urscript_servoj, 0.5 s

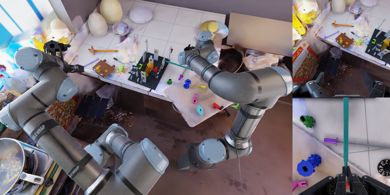R joints -81 -111 -99 -60 90 -54, 607 -345 108, 0 0 -100, 89 -46 0, 7. L joints -44 -53 -109 -85 70 41, 376 378 441, 50 3 -86, 2 -100 -2, 88. Camera -122 18 1068, 47 0 -89, -4 -100 -2
servoj([-1.4061, -1.9396, -1.7228, -1.0484, 1.5705, -0.9380]) # right
rq_move(236) # right
servoj([-0.7593, -0.9233, -1.9065, -1.4788, 1.2231, 0.7123]) # left
rq_move(0) # left

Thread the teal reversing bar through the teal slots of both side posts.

servoj([-1.3968, -1.9445, -1.7158, -1.0504, 1.5720, -0.9284]) # right
rq_move(255) # right
